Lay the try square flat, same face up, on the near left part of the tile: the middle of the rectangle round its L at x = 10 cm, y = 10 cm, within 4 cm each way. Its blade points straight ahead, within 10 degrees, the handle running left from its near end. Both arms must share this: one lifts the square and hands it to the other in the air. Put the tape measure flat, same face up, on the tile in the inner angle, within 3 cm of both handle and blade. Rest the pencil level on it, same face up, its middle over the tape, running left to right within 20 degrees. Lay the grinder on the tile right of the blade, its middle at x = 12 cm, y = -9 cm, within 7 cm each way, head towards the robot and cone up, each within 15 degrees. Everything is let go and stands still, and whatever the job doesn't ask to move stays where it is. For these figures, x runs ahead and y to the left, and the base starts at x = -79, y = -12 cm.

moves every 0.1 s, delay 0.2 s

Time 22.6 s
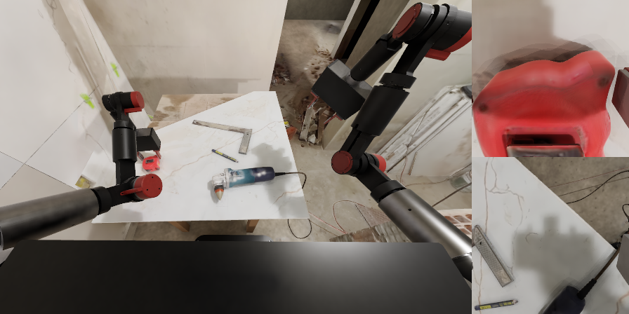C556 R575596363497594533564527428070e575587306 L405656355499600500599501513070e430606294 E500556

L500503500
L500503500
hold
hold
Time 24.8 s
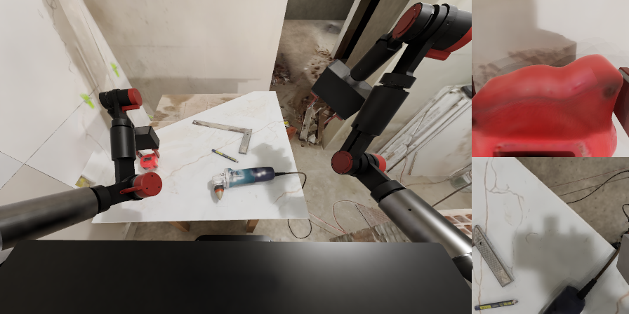C556 R575596363497594533564527428070e575587306 L405654355500600500599500515066e430606295 E500556

L482496461500509500490e499518483
L481496453500510500490e500520480
L484496451499510500490e500519479
L488497453499509500490e499517481
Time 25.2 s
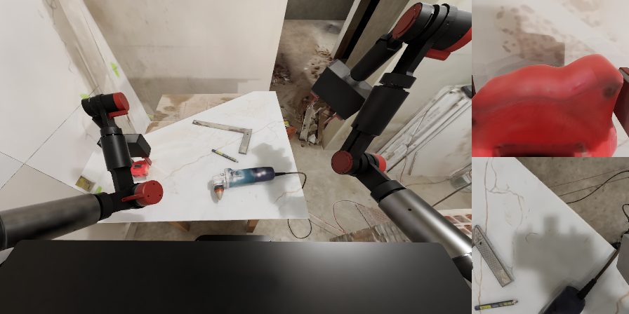C556 R575596363497594533564527428070e575587306 L399652342500600500600500502066e430611290 E500556

L492497462500507500490e500513483
L496498476500504500490e500508490
L499500491e500502496
hold
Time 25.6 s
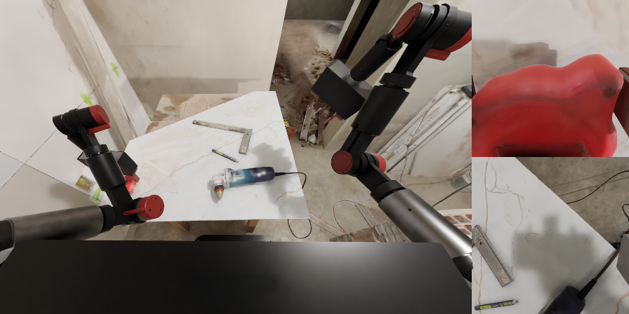C556 R575596363497594533564527428070e575587306 L394650324500600499599500490066e429617283 E500556

hold
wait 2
L500502500
L500505500
L500506500
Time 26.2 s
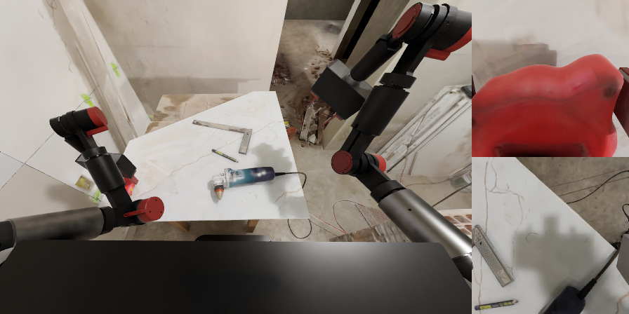C556 R575596363497594533564527428070e575587306 L393650323500600499599500489066e429618282 E500556

L500506500
L500505500
L500504500
L500504500
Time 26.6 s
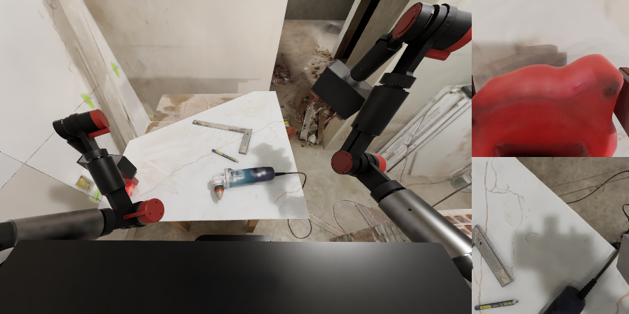C556 R575596363497594533564527428070e575587306 L393653323499600499599501489066e429619280 E500556

L500504500
L500504500
L500503500
L500503500
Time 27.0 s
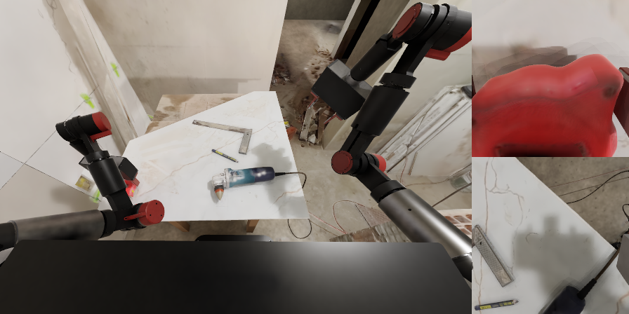C556 R575596363497594533564527428070e575587306 L393655323499600499599501488066e430620279 E500556

L500503500
L501503500
L500504500
L500504500
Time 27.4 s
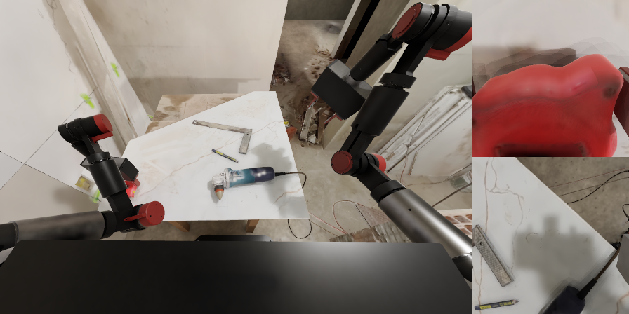C556 R575596363497594533564527428070e575587306 L393656323499600499599501488066e430620278 E500556

L500504500
L500502500
hold
hold
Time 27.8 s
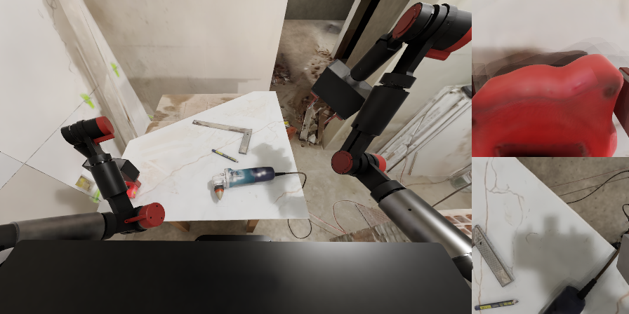C556 R575596363497594533564527428070e575587306 L393658323499600499599501488066e430621278 E500556

hold
hold
L500499500500500500514
hold
hold
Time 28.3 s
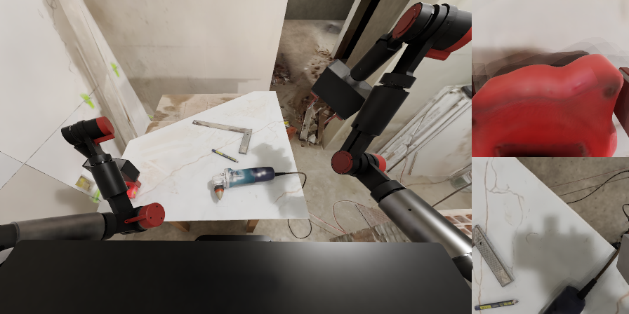C556 R575596363497594533564527428070e575587306 L393658323499600499599501488066e430621277 E500556

hold
hold
hold
hold
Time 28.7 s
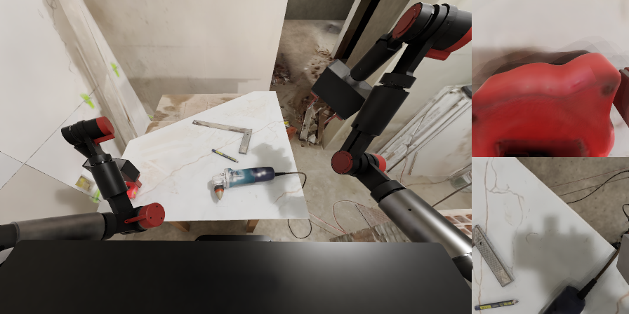C556 R575596363497594533564527428070e575587306 L393658323499600499599501488071e430621278 E500556

L500494500
L500488500
L500486500
L500485500
L500490500
L500497501
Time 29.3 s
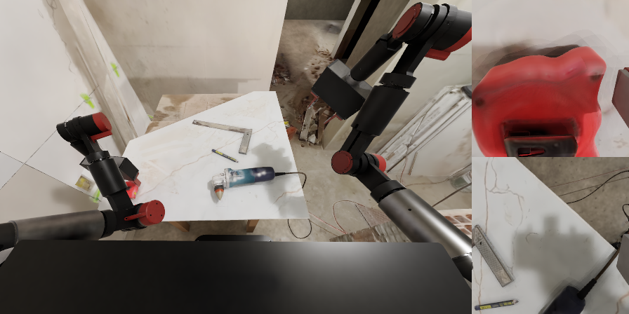C556 R575596363497594533564527428070e575587306 L394654322500600499599500489070e430620279 E500556

hold
hold
hold
L510496512502507498500e501495505
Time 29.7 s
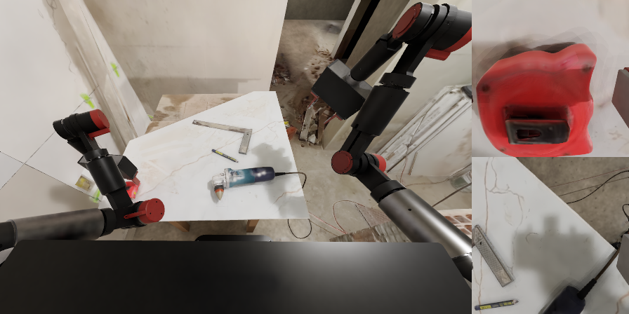C556 R575596363497594533564527428070e575587306 L394653323500600499599500489070e430618281 E500556

L539486543506526494500e507485516
L574471571510546491500e513471528
L598457576512556490500e516462533
L604450562512556491500e517458531
L589454540510547494500e515462524
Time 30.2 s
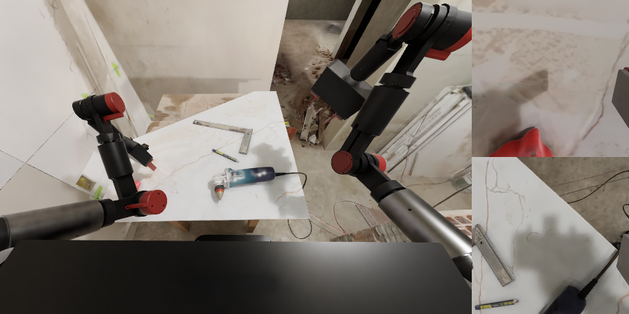C556 R575596363497594533564527428070e575587306 L416644344512599506581494442070e433611288 E500556

L556469520507530497500e509475514
L521487506503511499500e503490505
L503497501
hold
